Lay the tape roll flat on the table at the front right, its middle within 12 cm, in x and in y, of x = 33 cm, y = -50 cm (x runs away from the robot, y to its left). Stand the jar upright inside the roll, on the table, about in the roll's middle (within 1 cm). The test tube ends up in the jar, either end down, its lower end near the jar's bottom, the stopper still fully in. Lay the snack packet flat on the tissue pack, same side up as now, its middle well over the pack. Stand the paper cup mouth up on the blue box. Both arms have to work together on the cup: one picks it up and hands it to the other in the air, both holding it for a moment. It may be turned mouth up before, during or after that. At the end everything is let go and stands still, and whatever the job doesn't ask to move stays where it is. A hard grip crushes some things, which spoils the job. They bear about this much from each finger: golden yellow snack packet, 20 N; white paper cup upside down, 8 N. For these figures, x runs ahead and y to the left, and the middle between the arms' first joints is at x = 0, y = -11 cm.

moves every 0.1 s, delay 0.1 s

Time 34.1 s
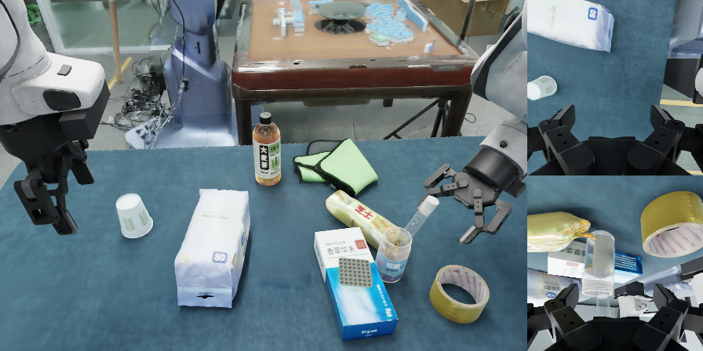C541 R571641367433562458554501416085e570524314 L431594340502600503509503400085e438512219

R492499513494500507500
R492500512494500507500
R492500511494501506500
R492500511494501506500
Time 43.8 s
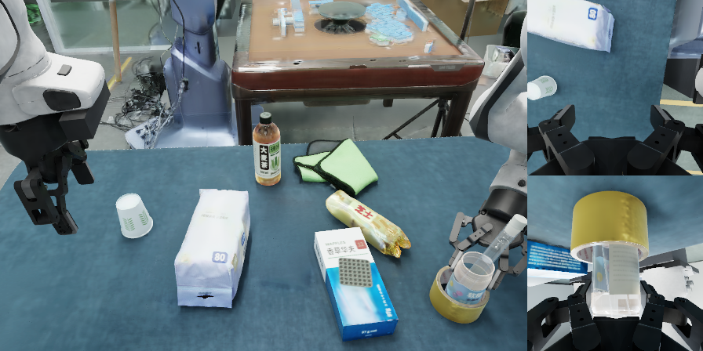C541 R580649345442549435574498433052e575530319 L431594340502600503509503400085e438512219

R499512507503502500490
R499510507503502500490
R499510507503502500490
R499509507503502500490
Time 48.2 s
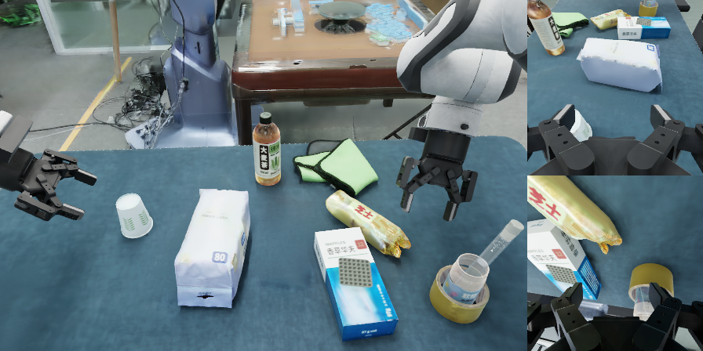C541 R569643377477582448597522492076e564523313 L411628379580560506508500400085e420519300

R480508514518478497500 L483542540501504477500
R480508515518478497500 L483543539501504480500
R481509516518478497500 L484543538501503481500
R481509516519477497500 L485542537501503481500
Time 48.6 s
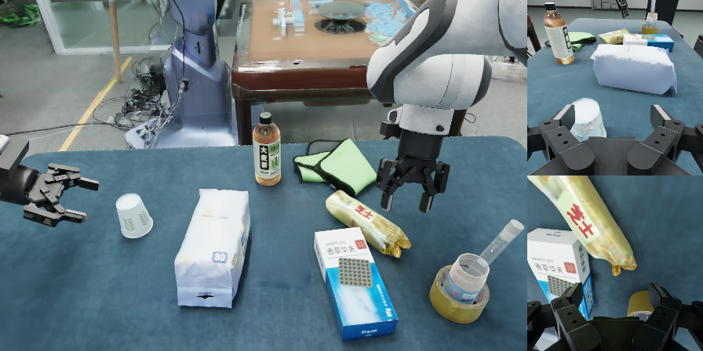C541 R561646383487591461597520516076e561520309 L406639388591542506507499400085e409538315

R480509516519477497500 L486542534501503479500
R481508514517479497500 L486540531501503479500
R487505509513484497500 L488532524500503483500
R488504509512484497500 L491521517500503489500
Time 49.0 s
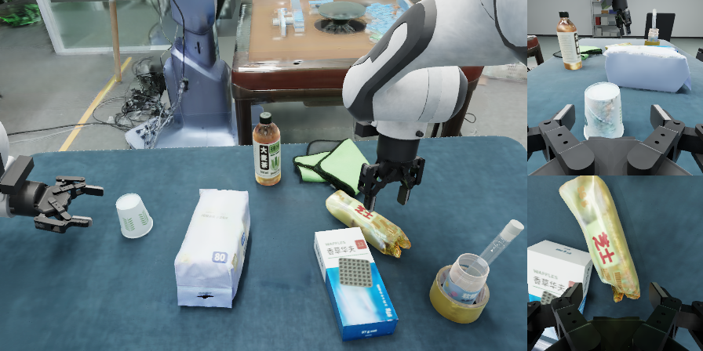C541 R553649389494597476591515539076e558518307 L402650396597524505505500400085e399558322

R490504510512485497500 L495510512500503494500
R490504510512485497500 L497500510500502497500
R493503505508489498500 L499495509
R494503504507490498500 L499495507
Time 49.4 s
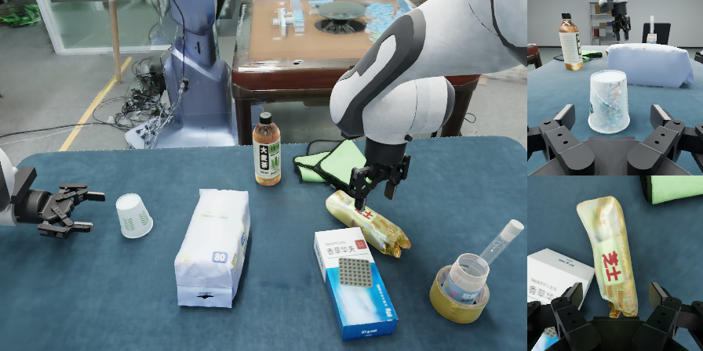C541 R549650393497599487585509552076e557517306 L400655398598519504504500400085e394570324

R495502504507491498500 L500497504
R496502505507491498500 L500500503
R495502504507492498500 L500503501
R494501503506492498500 L499503500
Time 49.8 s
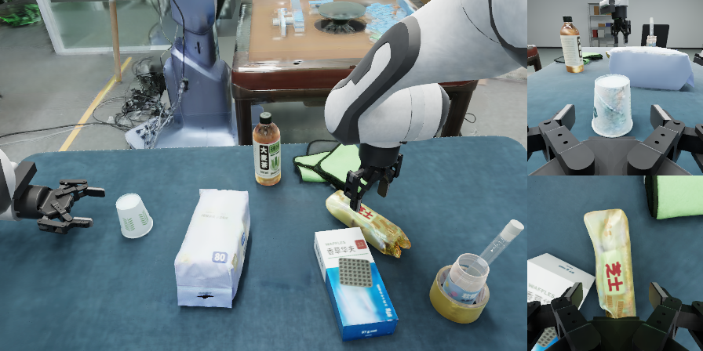C541 R547651395498600493581506558076e556517305 L400653400598518503503500400085e394570324

R494501503506492498500
R495501502505493498500
R497501501504494498500 L500498501
R499500499503496498500 L501497501
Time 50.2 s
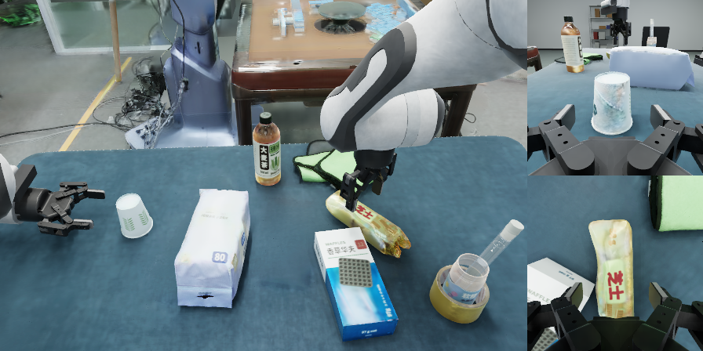C541 R545652397498600498578503563076e555517305 L400654399599517503503500400085e393572324

R501500498502497498500 L501498500
R501499498501497498500
R501499498501498498500
R501499498501498498500
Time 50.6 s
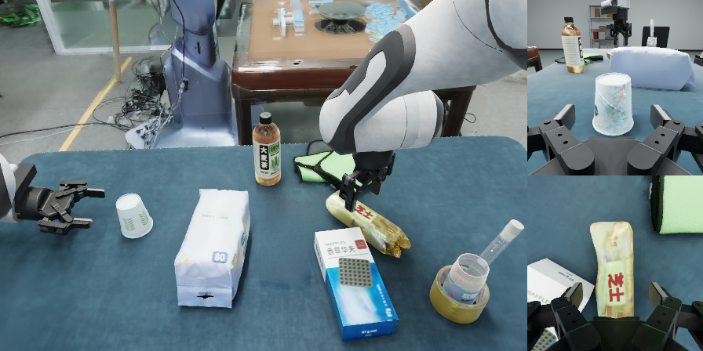C541 R544652397499600499577502564076e555517305 L400654400599517503503500400085e393572324

R501499498
R501500498
R502500499
R502500500
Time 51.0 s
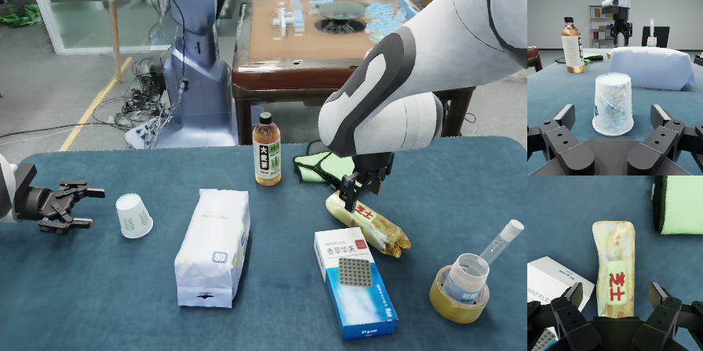C541 R544652396500600499576501565076e555517305 L400654400599517503503500400085e393572324

R502500501
hold
hold
hold
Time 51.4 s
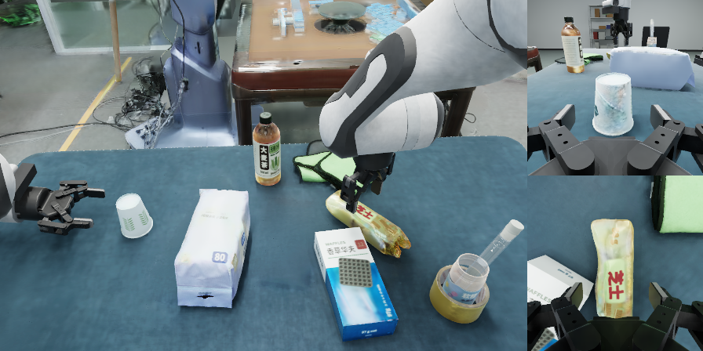C541 R545652396500600500576500565076e555517305 L400654400599517503503500400085e393572324

hold
hold
hold
hold
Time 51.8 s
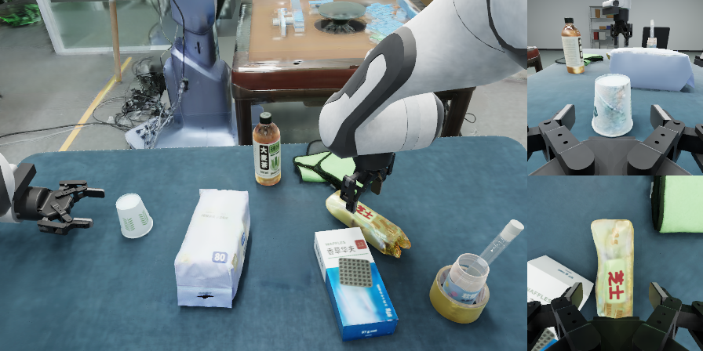C541 R544652396500600500576500565076e555517305 L400654399599517503503500400085e393571324

hold
hold
R501509500 L509503501
R501517500 L518505501
R502528499 L528506501
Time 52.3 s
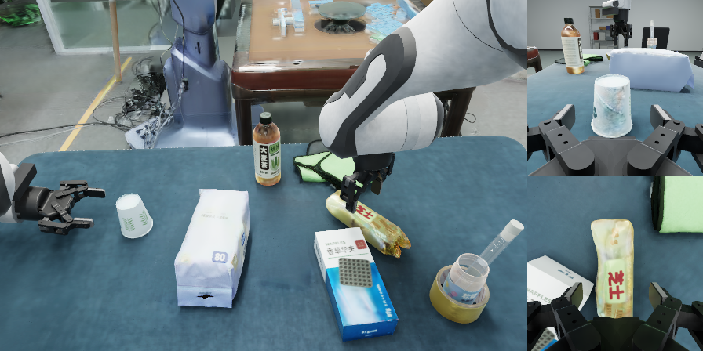C541 R544652396500600500576500565076e555517305 L401654399599516503503499400085e394571324

R502538499 L536508502
R502541500 L540507502
R502540501 L541507502
R501533502 L537506502
